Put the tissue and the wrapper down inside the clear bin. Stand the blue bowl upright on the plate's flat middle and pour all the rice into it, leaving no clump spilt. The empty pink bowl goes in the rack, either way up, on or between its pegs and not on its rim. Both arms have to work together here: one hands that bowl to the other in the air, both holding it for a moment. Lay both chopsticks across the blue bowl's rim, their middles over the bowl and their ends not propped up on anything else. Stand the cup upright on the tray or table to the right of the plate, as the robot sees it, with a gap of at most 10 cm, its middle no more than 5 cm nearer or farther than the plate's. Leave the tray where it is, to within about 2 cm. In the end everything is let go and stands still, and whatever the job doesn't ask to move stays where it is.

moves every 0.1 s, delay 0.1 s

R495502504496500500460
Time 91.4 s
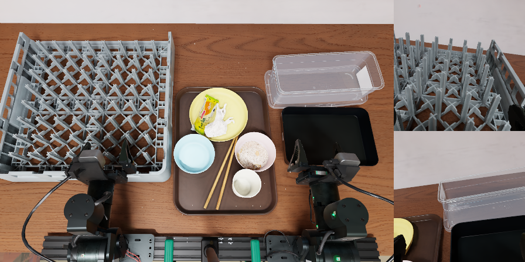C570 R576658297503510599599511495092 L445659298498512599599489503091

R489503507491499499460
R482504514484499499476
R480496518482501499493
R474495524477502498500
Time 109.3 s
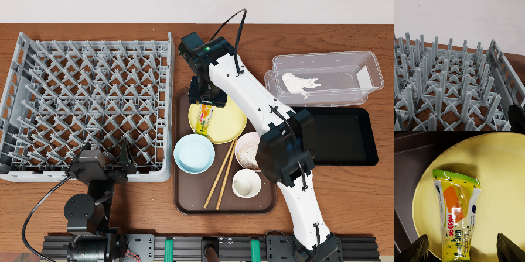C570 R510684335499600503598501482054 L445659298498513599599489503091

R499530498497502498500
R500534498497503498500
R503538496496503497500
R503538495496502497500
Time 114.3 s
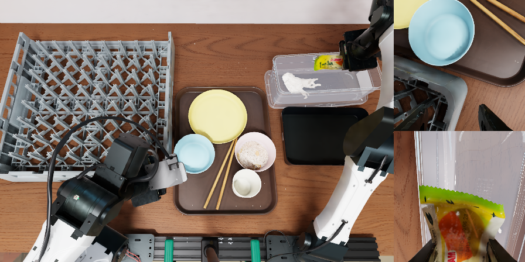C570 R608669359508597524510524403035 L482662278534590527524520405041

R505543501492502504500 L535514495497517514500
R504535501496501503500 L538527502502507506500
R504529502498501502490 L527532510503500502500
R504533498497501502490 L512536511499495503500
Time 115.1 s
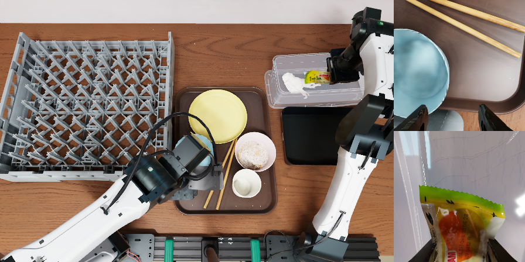C570 R610691360505599513507513401035 L498675279524596517501518402041

R503503496 L498503501
R503503496499501502504 L498503500
R502502497 L498502500
R501501498
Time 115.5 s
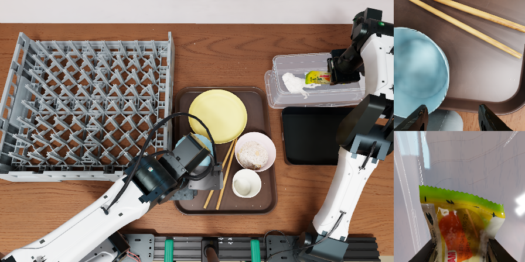C570 R611691360505599513506513401035 L498676279523596518503517402041

R499501499499500501490
hold
R499501500499499500504
hold
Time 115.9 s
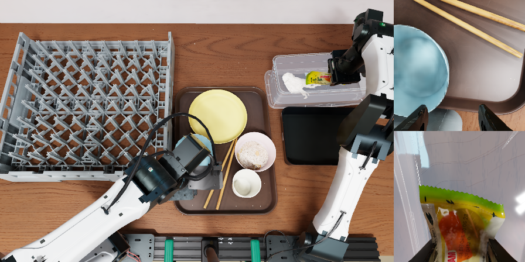C570 R611692359504599513506512401035 L497676279523596518504517402041

R500498502
R500498502501500499490
R500498501
R500498500500500500504
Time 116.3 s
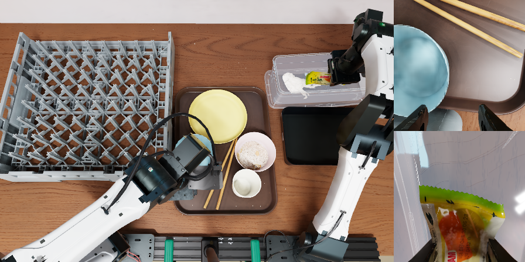C570 R611692359504599512506512401035 L497676279523596518504517402041

hold
R500498500
R500499501501500500490
hold
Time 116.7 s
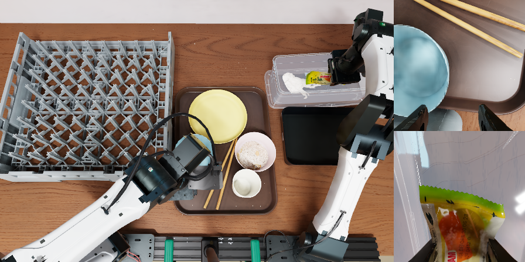C570 R611692359504599513506512401035 L497676279523596518504517402041

R500499499500500500504
R499499499500500500516 L503511505
R499499499500500500515 L506522510
R496479501503499495509 L506533511
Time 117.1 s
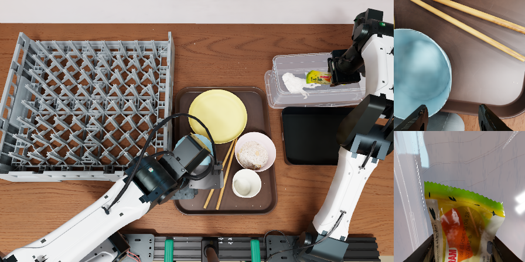C570 R611692359504599512506512401045 L499677280525595520504519402041

R493458504506498491500 L504539510497500503500
R495434503510499489500 L503536508497500503500
R496413502514500489500 L503533506498501502500
R494410493517497492491 L500521503
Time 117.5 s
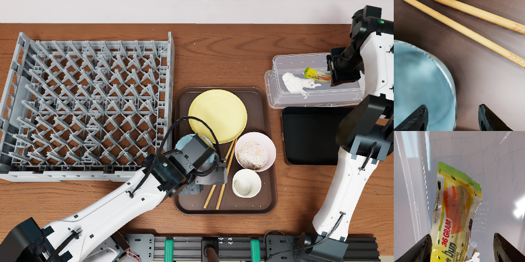C570 R609686359508599515508514401049 L502688284525595519504519402041

R492419486518494494491 L497512501498501502500
R484450470514483494495 L498505501
R476476457511472493500 L498504502
R467493447507464492500 L499503501
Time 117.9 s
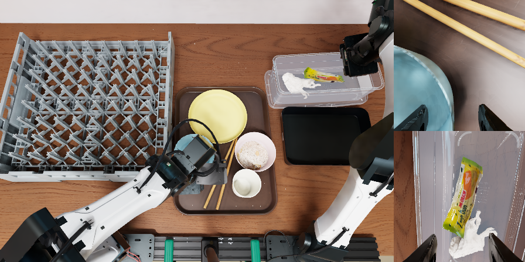C570 R607665353513594533516530406041 L502691284524595519504518402041

R463496445506460491500 L499503501
R461493448508458491500 L500502501
R460491450509457490500
R460491451510456490500
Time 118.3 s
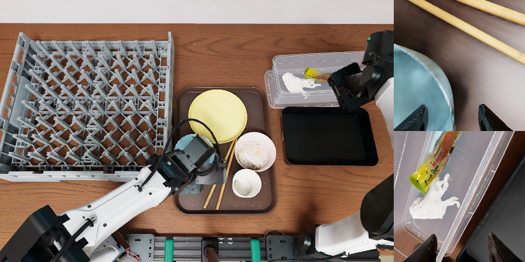C570 R597667334506591541550533420041 L501692284523596518504517402041

R459494451510456490500 L501499501
R460495451511455490500 L502498501
R460496451511455491500 L502499500
R459496452511455491500 L502499500
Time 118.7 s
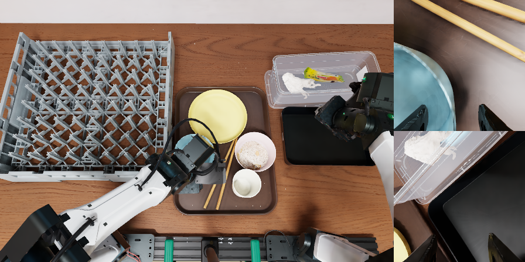C570 R586667316496588548579532449041 L501693284523596518503517402041

R459496452511455491500 L502498500
R458499449511455491500 L502499500
R459500449511456491500 L501498501
R461505463510459492500 L501499501
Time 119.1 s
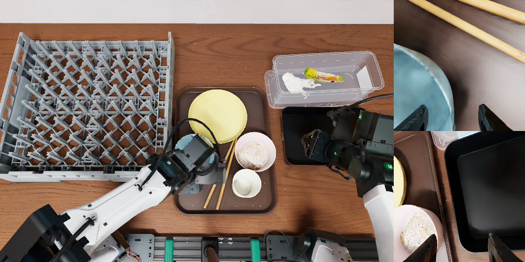C570 R574668298482584551595528488041 L501693284523596517503517402041

R463511476510463493500 L501499501
R472518497506474495500 L501499501500500500460
R481519514505485497500 L501499501500500500460
R490511514503492499500 L501498501500500500485
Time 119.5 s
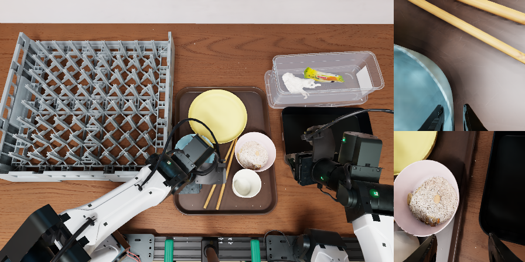C570 R565672293472581551596520521041 L501693284523596517503517401009

R494509504499496500500
R497502500
R497499501502497500500
R497499501502497500500
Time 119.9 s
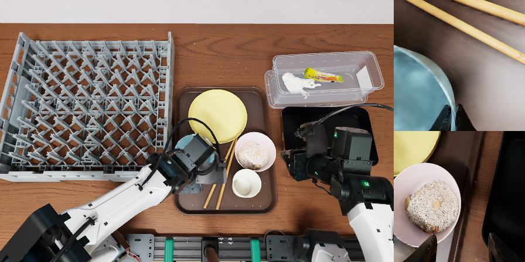C570 R563675294470582549595520523041 L501692284523596517503517402004

R497499501502498500500
R497499501
R497499500
R498498500
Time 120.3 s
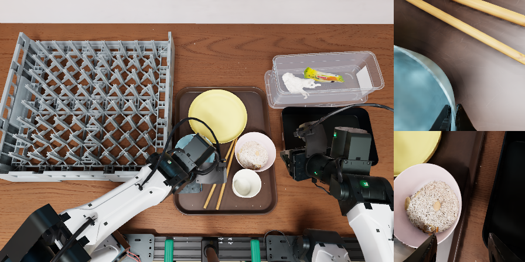C570 R563675295470582549595520525041 L502692284523596517503517401004

R498498500
R499498501
hold
hold
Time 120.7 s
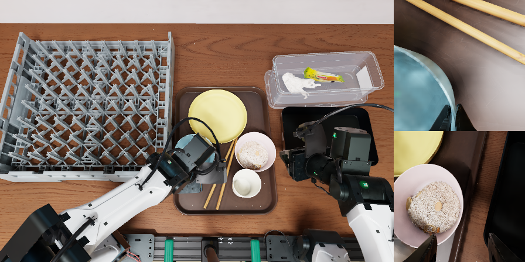C570 R563675295470581549595520526040 L502692284523596517503517401004

hold
R498508503500503500500 L504478504503500498497
R495516506500507500500 L508455508505500495497
R494529507498512500500 L510438511506500494497
R496537509496518500500 L509431511506500494497
R500538509494518500500 L514458525503500498497
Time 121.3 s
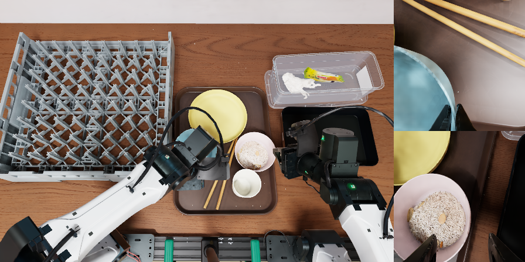C570 R558678298469578555595519526040 L503680285523596518503518402004

R503535508493517499500 L521484540500500500497
R505529509494514499500 L526507550498500502497
R504526510496510498500 L526518551496501503497
R506519505496508498500 L529516551
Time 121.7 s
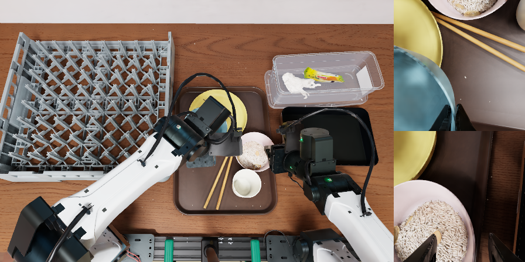C570 R556688302474579555597521516040 L510673299523595519505518402004

R506513500496506498500 L531512553
R506506499497505499500 L522522537
R506505500498504499500 L513533522
R506505500498504499500 L504537507
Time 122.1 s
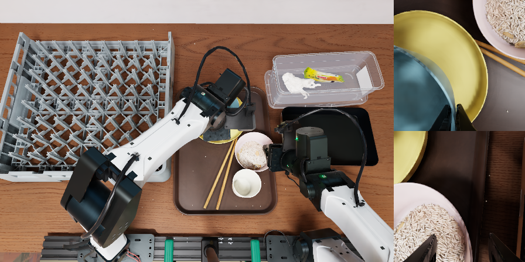C570 R556691303475580554597521513040 L520679316524595518505518402004

R505505499498504498500 L500536501
R505504500499504499500 L495533495497501502498
R504502500499503499500 L493532492497500503497
R502502499 L493525492497500503497
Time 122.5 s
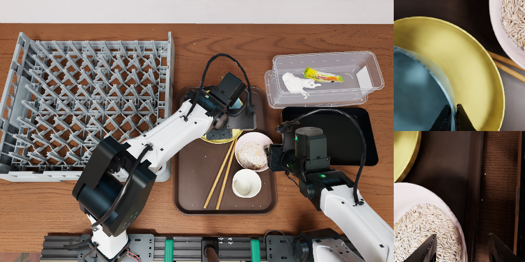C570 R557692303477581554597520511040 L522686318525595520504520402004

L493519492497500503498
L493515493497500503497
L494514493497500503497
L494514493497500502498
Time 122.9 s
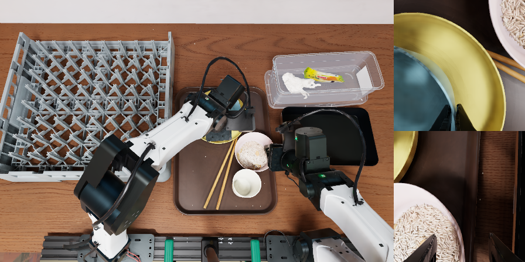C570 R557692303478581554598520509040 L522689318525595519504519402004

L495512494498500502498
L496508496
L499503499
hold
